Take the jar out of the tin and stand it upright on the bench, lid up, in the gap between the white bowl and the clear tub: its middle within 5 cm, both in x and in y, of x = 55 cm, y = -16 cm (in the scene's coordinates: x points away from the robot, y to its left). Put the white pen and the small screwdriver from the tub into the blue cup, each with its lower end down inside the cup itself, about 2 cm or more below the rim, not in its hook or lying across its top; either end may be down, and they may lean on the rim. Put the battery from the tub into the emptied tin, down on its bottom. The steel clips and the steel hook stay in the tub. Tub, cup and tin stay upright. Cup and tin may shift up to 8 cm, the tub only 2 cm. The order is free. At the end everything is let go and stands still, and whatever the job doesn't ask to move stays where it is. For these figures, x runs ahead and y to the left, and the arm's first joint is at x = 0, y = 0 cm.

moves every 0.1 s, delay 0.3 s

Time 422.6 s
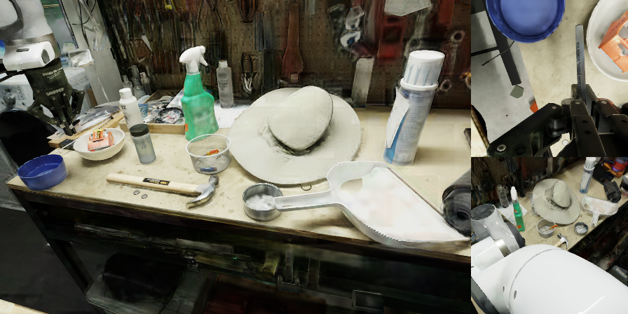C534 R389577402497600500550501587008e358461298

R468516489
R472525491
R471533492
R477528493
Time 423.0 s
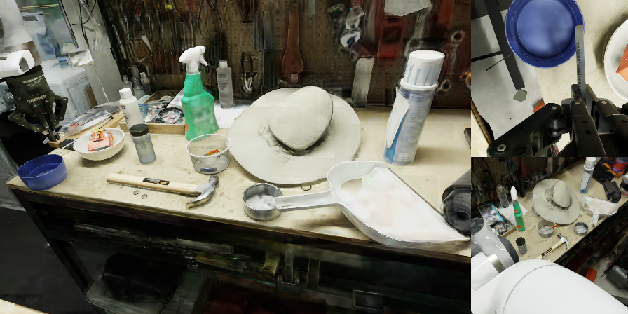C534 R379580401498600500550501586008e357461296

R483528495
R489527496
R492527497
R493525497
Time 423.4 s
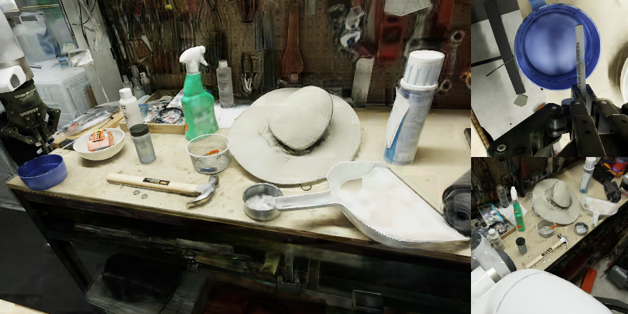C534 R372588400498600501551500586008e356461299

R493519497
R493516496
R494513496
R494512495
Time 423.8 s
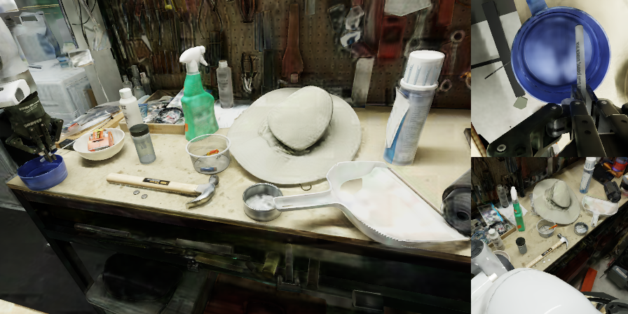C534 R372595401498600501551500586008e357461303

R494512495
R494512495
R494512495
R494510495
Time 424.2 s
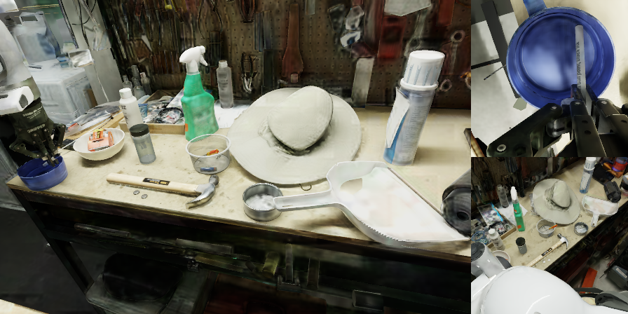C534 R372598401498600501551500586008e358462307

R494507495
R494504494
R494502494
R494501494
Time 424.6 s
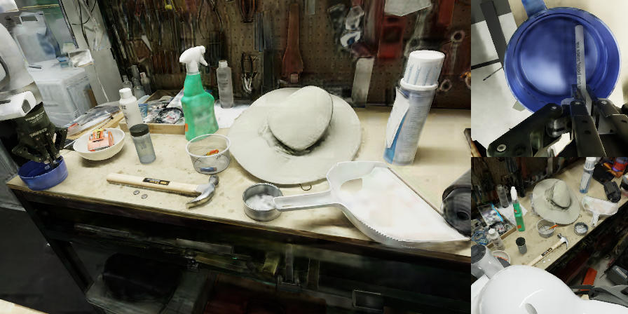C534 R371600401498600501551500586008e358462309

R495501495
R497500496
R500498497
R501497498
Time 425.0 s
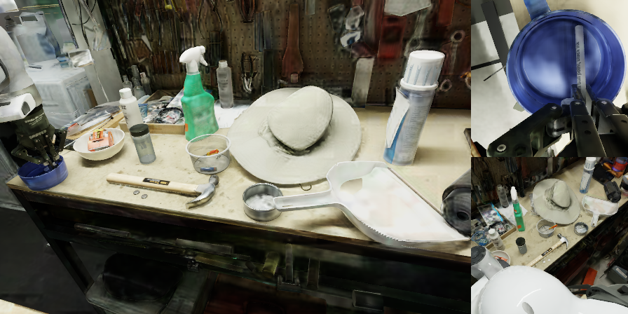C534 R370601400497600501551500586008e358462309

R501497499
R501498499
R501499499
hold
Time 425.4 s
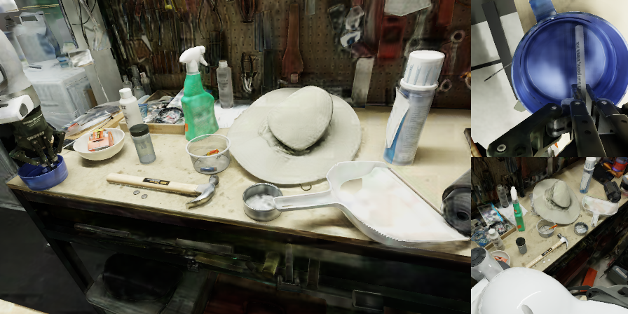C534 R370601400497600501551500586008e358462308

hold
hold
hold
hold
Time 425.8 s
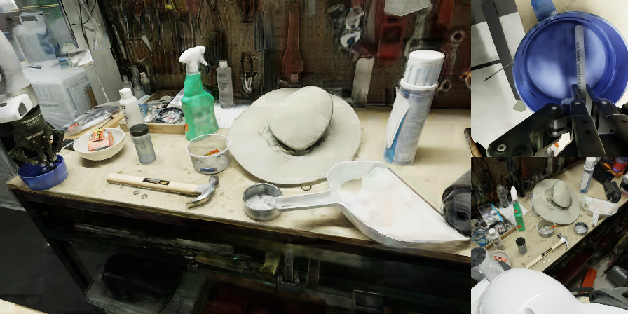C534 R370601400498600502551500586008e357462308

hold
hold
R500500500500500500514
R500500500500500500511
R500500500500500500510
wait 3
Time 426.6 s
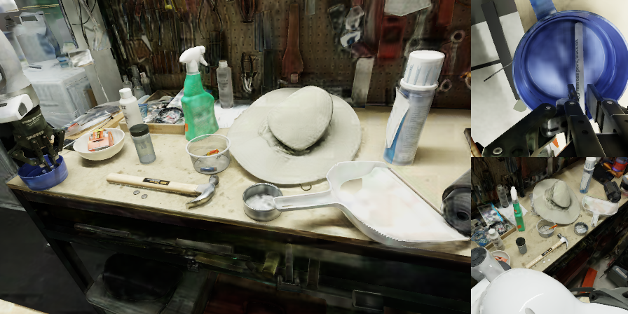C534 R370601400498600502551500586020e357462308

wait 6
R499486501
R498472501
R499454501499502500500
R500439500499504500500
R513434499499507500500
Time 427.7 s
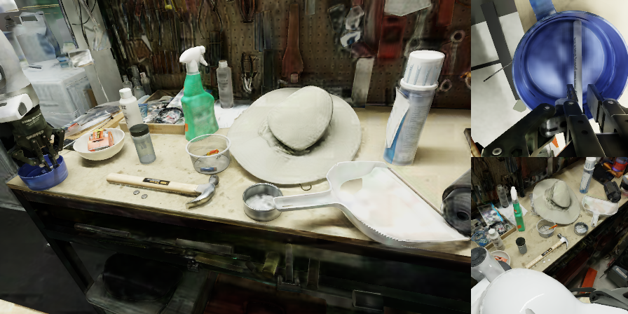C534 R370599400498600502551499586018e357461305

R526434498499509500500
R539452497499508500500
R546470498499507500500
R550485498498505500500
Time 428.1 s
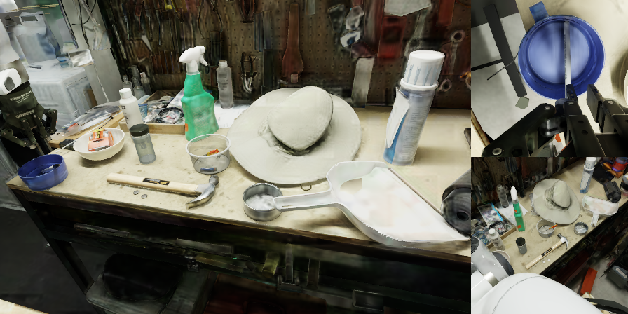C534 R372582400498600502555499584018e355461296

R538495499497502500500
R539498500497502500500
R542500502497502499500
R549500502496502499500
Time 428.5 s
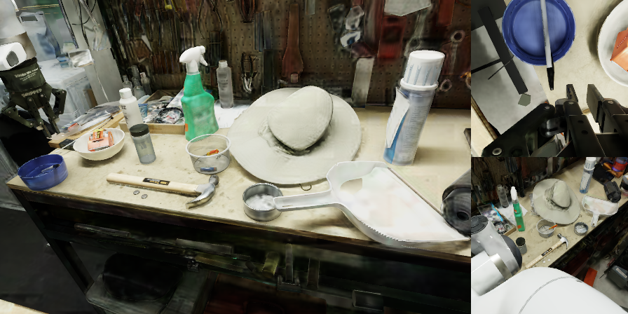C534 R385574399498600504562498579018e355461291

R540500502496501499500
R542501503496501499508
R545501503496501499508
R551500503496502499507
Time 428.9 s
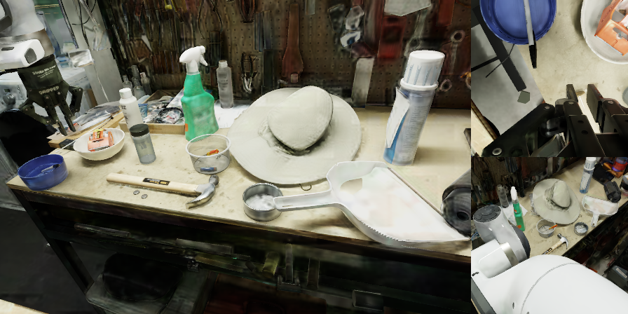C534 R395574399498600504565498576018e356461294

R542501502496501500500
R543501502496501500500
R545501502496501500500
R551501502496502499500
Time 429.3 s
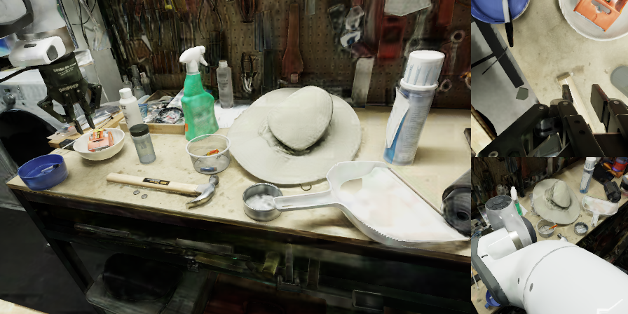C534 R407573400498600504568498574027e358461298

R541501502496501499500
R543502502496501500500
R545502502496501500500
R551501502496502500500
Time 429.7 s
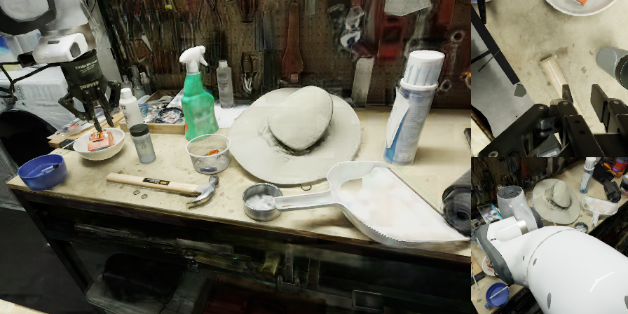C534 R418573400499600504570498571027e361461302

R541501502496501500500
R542502503497501500500
R544502504497501501500
R549502503497502501500
